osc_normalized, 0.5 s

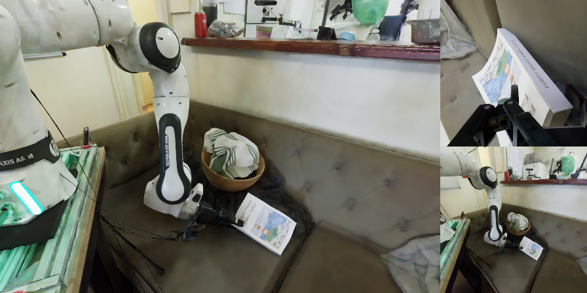R 492 -5 -238, 84 -34 -42, -18 57 -80, 55. Camera 254 -492 391, 29 82 -49, 94 -34 -1

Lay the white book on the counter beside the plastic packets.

[-0.001, 0.001, -0.002, 0.007, 0.000, -0.009, 0.99]
